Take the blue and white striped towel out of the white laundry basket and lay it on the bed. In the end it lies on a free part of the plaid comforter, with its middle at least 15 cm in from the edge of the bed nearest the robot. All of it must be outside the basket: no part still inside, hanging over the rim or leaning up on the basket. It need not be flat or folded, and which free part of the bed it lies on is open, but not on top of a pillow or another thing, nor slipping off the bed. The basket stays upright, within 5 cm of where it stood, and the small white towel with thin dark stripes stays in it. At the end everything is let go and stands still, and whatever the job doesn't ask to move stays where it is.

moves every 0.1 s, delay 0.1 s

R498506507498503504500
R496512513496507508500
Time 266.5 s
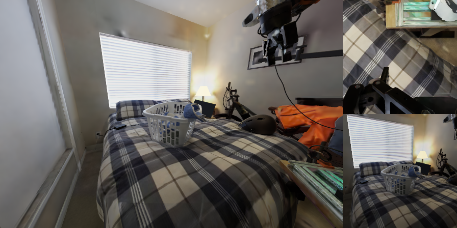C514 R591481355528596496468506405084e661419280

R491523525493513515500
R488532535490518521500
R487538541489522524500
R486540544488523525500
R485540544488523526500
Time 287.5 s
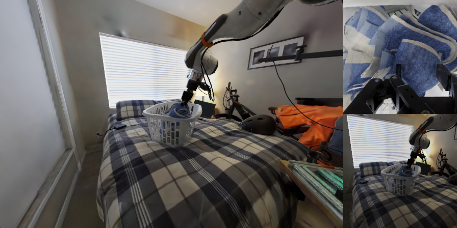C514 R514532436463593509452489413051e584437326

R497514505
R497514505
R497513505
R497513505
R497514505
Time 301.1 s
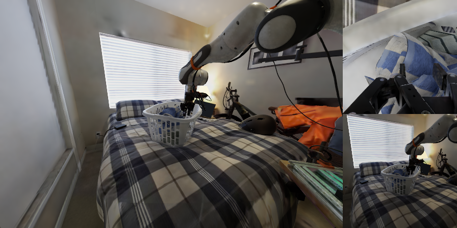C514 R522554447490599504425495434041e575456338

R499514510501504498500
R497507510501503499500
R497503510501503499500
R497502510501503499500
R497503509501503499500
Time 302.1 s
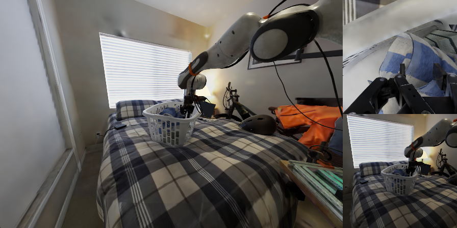C514 R522559450492600506423498437041e574461340

R500499498
R501498497
R501498497
R502498497
R502498497
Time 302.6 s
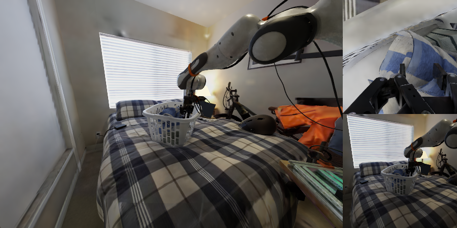C514 R522559451493600506423498437041e574462341

R502498498
R501498498
R501498498
R501498499
R501498499
R501498499
hold
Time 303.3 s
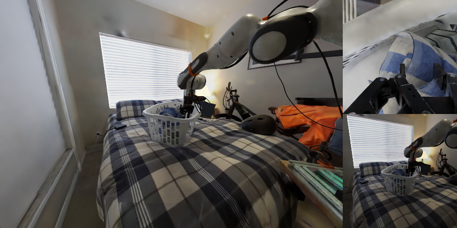C514 R522559450493600506423498437041e574462341

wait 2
R500501498
R500501498
R499503497
R497505496
R494506495
R492507494
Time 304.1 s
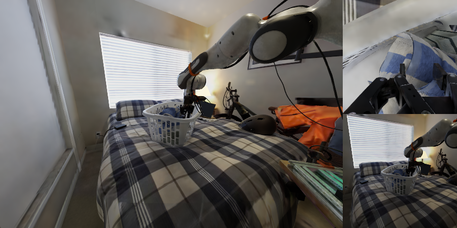C514 R522559450493600505423498437041e574462341

R492507495
R494508497
R496510499
R497512501
R496513502
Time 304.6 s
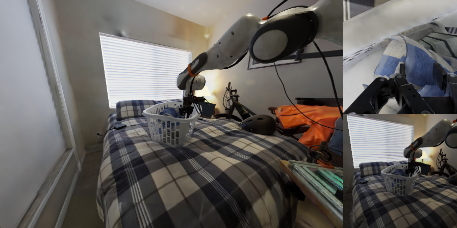C514 R520561448493600503423497437041e573462340

R496514502
R496517503
R496519504
R496520504
R496521505
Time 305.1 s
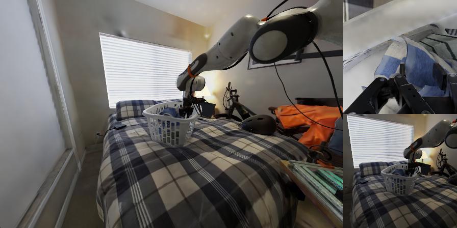C514 R520563447493600503423497437041e573462340

R495519505
R495519506
R494519506
R494520506
R494520506
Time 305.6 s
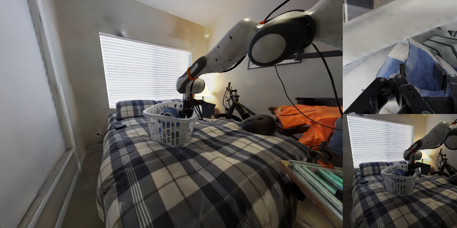C514 R521566447494600503423497436041e573464341

R494519506
R494519506
R494519507
R493520507
R493520508
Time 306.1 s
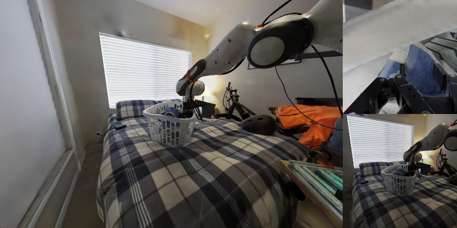C514 R521570446494600503423498436041e572465341

R493519508503500502500
R493519509503500502500
R492518509503500502500
R492518509502500502500
R491518509502500502500
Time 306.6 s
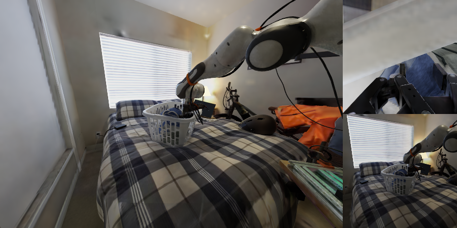C514 R521574446495600503423498436041e572467342

R491517509502500502500
R490518510503500502500
R490519510503500502500
R489521510503500502500
R500500500500500500500
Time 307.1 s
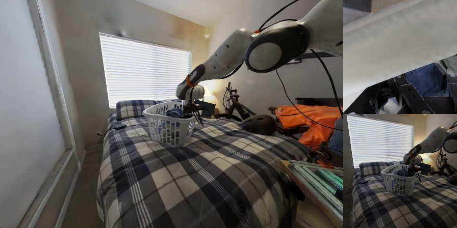C514 R522576446495600503423498436041e572468342

R500500500
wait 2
R500504500
R500506500
R500505500
R500505500
R500505500
R500505500
R500505500
R499505500
R499505500
R499505500
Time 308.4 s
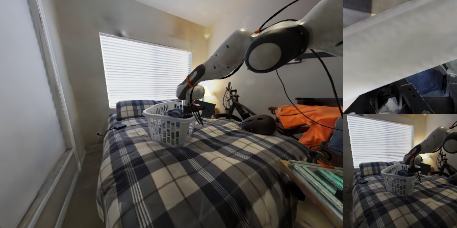C514 R522576446495600502423498437041e572468342

R499504500
R498504501
R498503501
R497502501
R497502501
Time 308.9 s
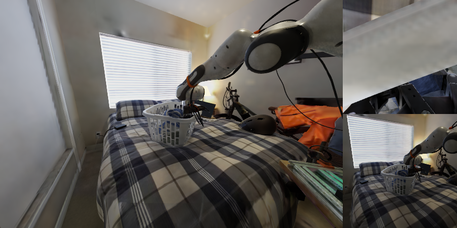C514 R522577446496600502423498437041e572469343

R497502501
R497501501
R497501501
R497501501
R497502501500500500460
R497504501500500500460
R498504501501500500461
R497503502501500501470
R496501502501500501480
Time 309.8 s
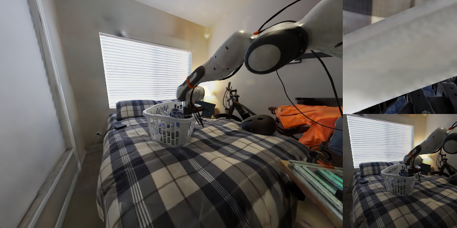C514 R523578446496600502423498437015e572469343

R494499501501500501490
R493499501
R495497503
R498495504
R499494504
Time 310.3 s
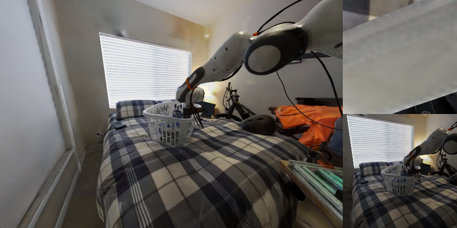C514 R522580445496600502423498436000e571470342

R500495503
R501496503
R502497502
R503498501
R502499501
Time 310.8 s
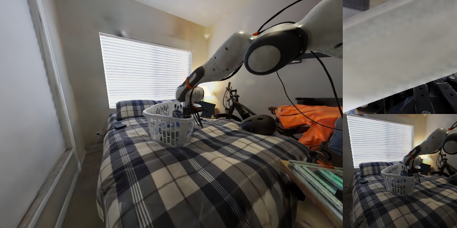C514 R521579446495600503423498436000e571470342

hold
hold
hold
hold
R501486499499500500540
R501472499499499500540
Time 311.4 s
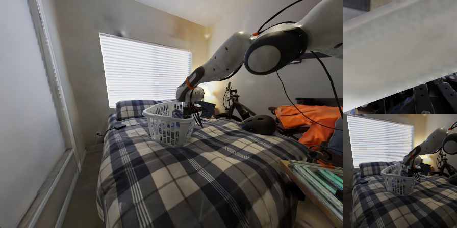C514 R522578447495600504422499437003e572468342

R501445498499499500540
R502422497499499500540
R505407496502494502540
R508402495505488504540
R513407493508482507540
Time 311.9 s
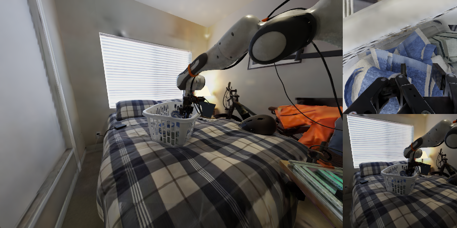C514 R520556450492600506424498435043e575460341

R518415489509477508537
R518436487508479507528
R515455485507482505519
R510479484504487502510
R505496485503491500500
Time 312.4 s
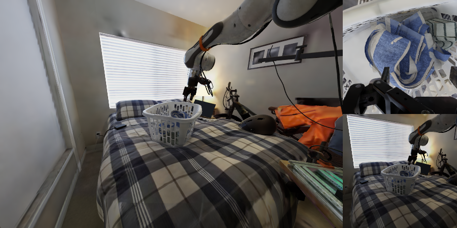C514 R525525452480597514439498421084e584443335

R502505487502494499500
R501507489502495499500
R501505490502496499500
R502503492502496499500
R502501492501497499500
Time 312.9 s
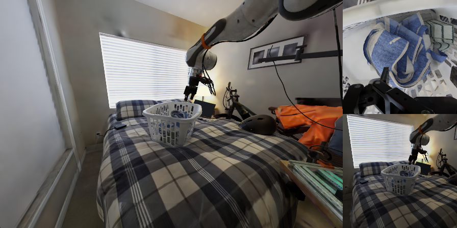C514 R525526451479597514441499419084e585440333

R502500493
R502499496
R501499499
hold
hold
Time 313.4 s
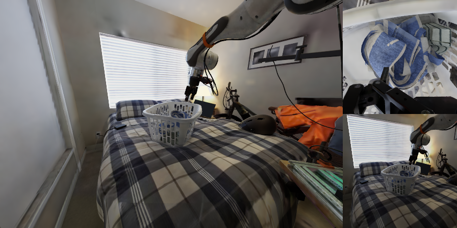C514 R525526448479597514443500418084e586438332

R500501502
R500501502
R500501502
R500501502
R500501502
R500501502
R500501502
R500501502
R500501502
R500501502
R500501502
R499501502
R499500502
R499500502
R499499502
R499499502
R502501507501500501500
R505503512
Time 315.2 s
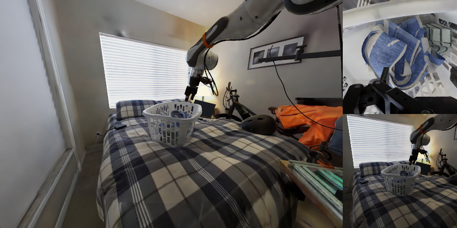C514 R525526449480597514443500418084e586439332

R510506520501500503500
R512508526502499504500
R509507524502499505500
R505506519501499505500
R499503510501498504500
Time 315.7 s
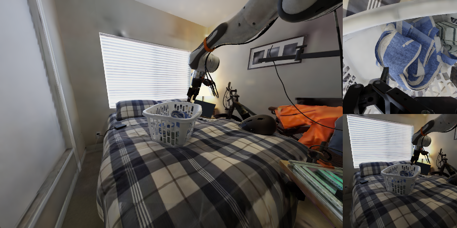C514 R531528456479596517442501419084e587441335

R494501504500498504500
R492499500500498503500
R492499498500498503500
R494499498500498503500
R495500498500499503500
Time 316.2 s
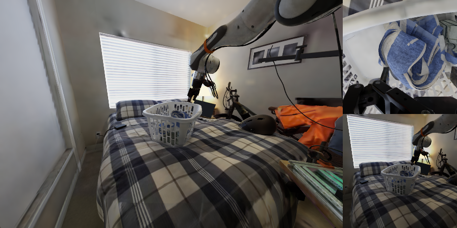C514 R531529458477596517442501418084e587442337

R496500499
R498500499
hold
hold
hold
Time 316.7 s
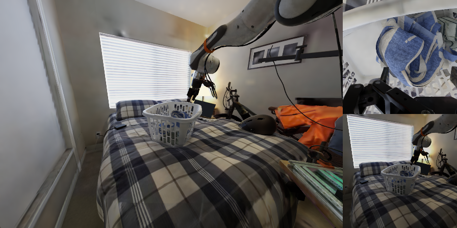C514 R530528458475595517443500418084e587442337

hold
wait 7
R499500500498505501461
R499501501497510501461
R498503504495520503464
R497505506493528503474
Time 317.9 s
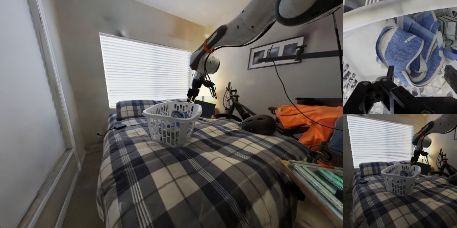C514 R530529458475595517439498421067e587442337

R496506509492532504483
R495506511491535504493
R494506512491536503500
R493506512490536503500
R493506511490536503500
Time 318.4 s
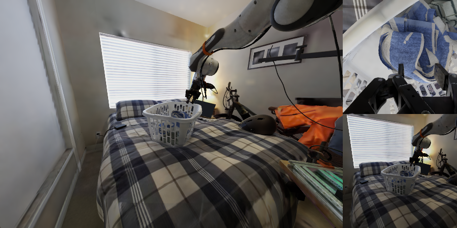C514 R529531461474595518414486451045e586444339

R492505510490535503500
R492505510490535502500
R492505509490535502500
R492505509490536502500
R492506509490536502500
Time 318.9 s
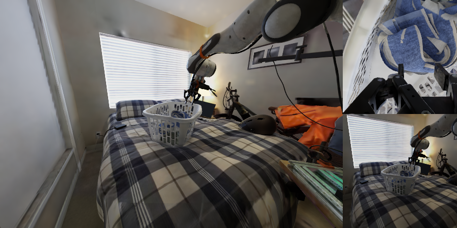C514 R527533465475595518403475499045e583450341

R492506509490536502500
R492506509490536503500
R492506508490535503500
R493505508490534502500
R494504506491527501500
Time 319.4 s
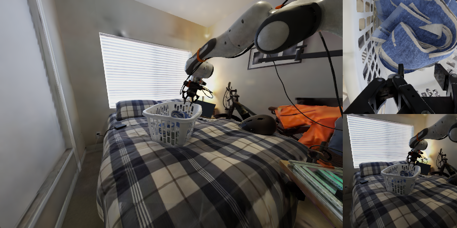C514 R526535467476595518412471539045e581455344

R495503505493521500500
R496502503495513500500
R497501501496508499500
R498501500497504498500
R498500499497503498500
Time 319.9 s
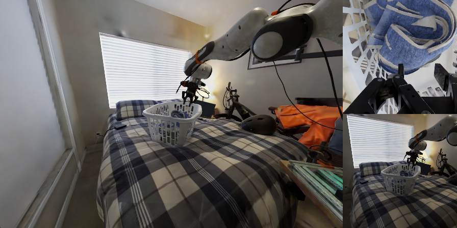C514 R525536469477596518423471557045e580458346

R498500499497503498500
R498500498497502498500
R498500499498502498500
hold
hold
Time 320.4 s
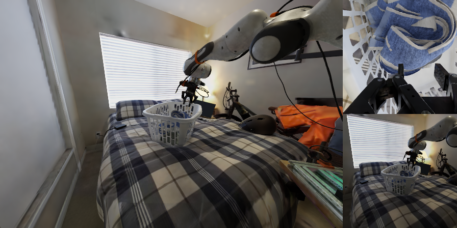C514 R524536469478596516424473559045e580460346

hold
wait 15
R499505500
R498512501
R496525503
R494536505
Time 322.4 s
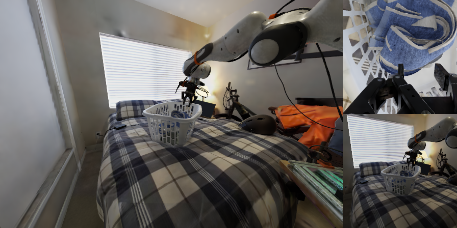C514 R524537469479597516424474559045e580461347

R493538507
R492535510
R492524511503499500500
R493513511503499501500
R494506511503499501500
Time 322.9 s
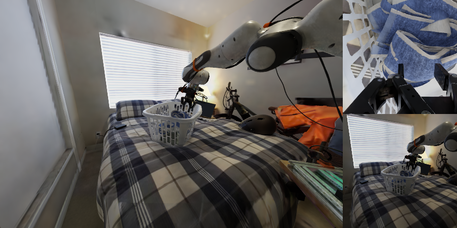C514 R524548468480597513424476560045e579465349

R494503511503499501500
R495503510503499501500
R495505509503499501500
R496506507
R497505505
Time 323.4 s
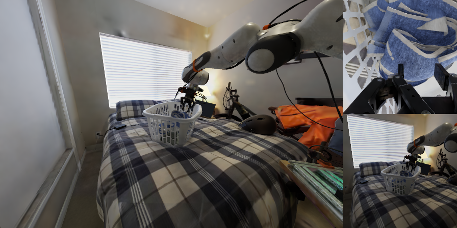C514 R522548470479597515424474560045e579467349

R498502503
hold
hold
R501498500
hold
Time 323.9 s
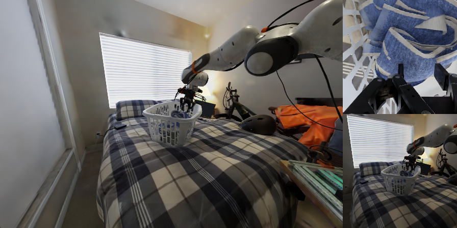C514 R522549471479596516424473559045e579468350

hold
hold
R500500498
R500500498
R500500498
R500500498
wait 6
R500503499
R500505499
R500508499
R500510500
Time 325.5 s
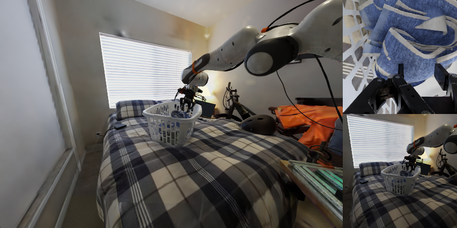C514 R522550471479596516424473559046e579468350

R499510502
R499511503
R499512505
R499513506
R499513506
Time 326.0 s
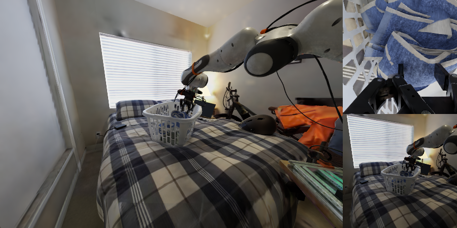C514 R521552470479597515423474559046e579469350

R499512507
R499512507
R499512507
R498512508
R498513508
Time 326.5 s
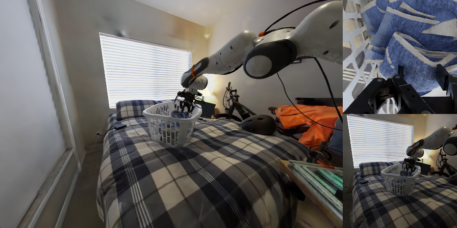C514 R521556470479597515424474559046e579471350

R498512508
R498512508
R498512508
R497514508
R497515508
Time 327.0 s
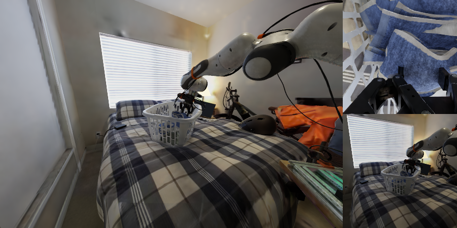C514 R521559470479597515424474559046e578472351

R497515508
R497515507
R497515507
R496515507
R496516507
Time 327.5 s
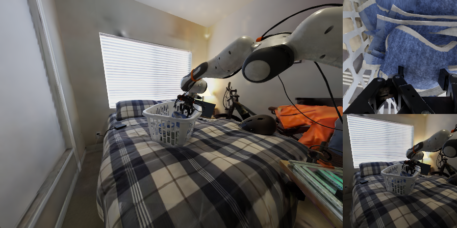C514 R521562470479597515424474559046e578474352

R496515507
R496516507
R496516507
R496517507
R497517507
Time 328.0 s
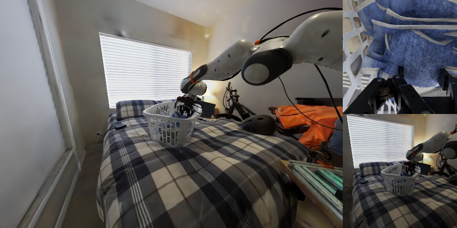C514 R521565471479597515424474559046e578476352

R496517506
R496517506
R496517505
R496517505
R495519505
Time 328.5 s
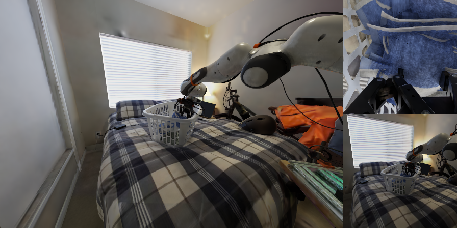C514 R521568471479597516424474559046e579479353

R495520504
R495521504
R495521503
R500500500
R500500500
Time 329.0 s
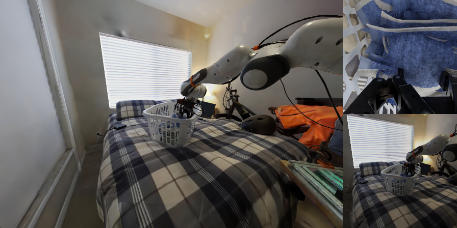C514 R521569472479596516424474559046e579480354

hold
hold
R500502499
R500502499
R500504499
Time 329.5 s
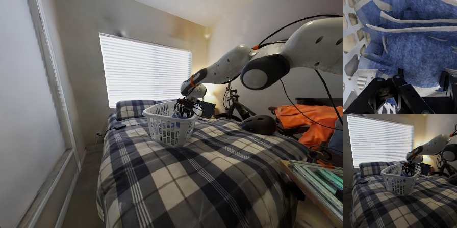C514 R521569472479596516424473559046e579480354

R500506499
R500507499
R499509500
R499508500
R499508500
R499508500
R499508500
R500508500
R500508500
R500507500
R500507500
R500506500
R500506500500500499460
R500506500500500499460
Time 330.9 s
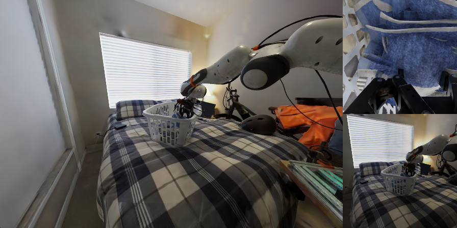C514 R521569472478596516424473559044e579480354

R500507499499500499460
R500508496498499499467
R499509494498499499476
R501509495498499499485
R504509496498499498488
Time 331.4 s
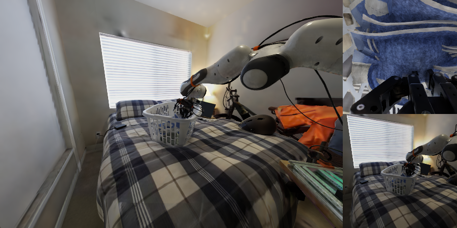C514 R520569473477596518424471559011e579480354

R504509496498499498488
R505509496498499498489
R505509496498499498490
R505509496498499498490
R505509496498499498490
R505509496498499498490
R505509496498499498490
R505509496498499498490
R505509496498499498490
R505509496498499498490
R505509496498500498490
R505509496498500498490
R505509497498500498490
R505509497498500498490
R505506497498500498490
R505503497498500498490
R505497497498500498490
R505491497498500498490
R505485496498500498490
R505480496498499498490
R506478496498499497490
R506477496498500497490
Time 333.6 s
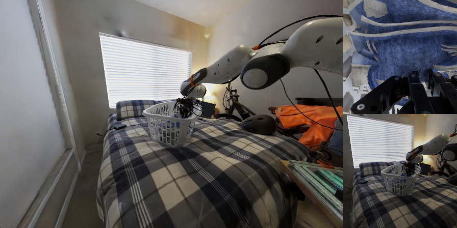C514 R519567473477596517424471559011e579479354

R506479496498500497490
R507482497498500497490
R507485497498500497490
R507487497499500497490
R507488498499500497490
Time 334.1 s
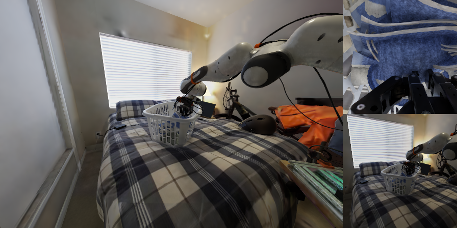C514 R519565473476596517424471558011e580478354

R507488498499500497490
R507489498
R505492498
R503496498
R501500498
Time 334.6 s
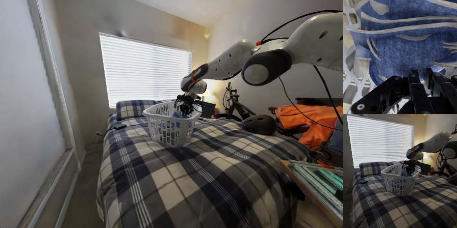C514 R521562473478596516423473558011e580477354

R499503498
R499504499
R500503500
R501502501
R501502502
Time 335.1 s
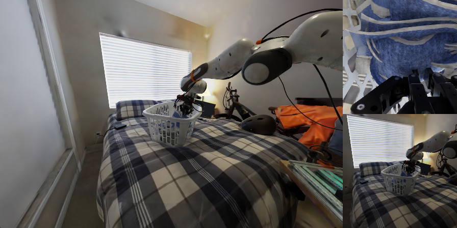C514 R520562472479596515423474559011e580476353

R501502502
R501502502
R501502502
R500501502
R500501502
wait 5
R500497501499500501490
R500494500
R500484498496501504490
R500474496494501506490
R500461493491502508490
R498450489489502511490
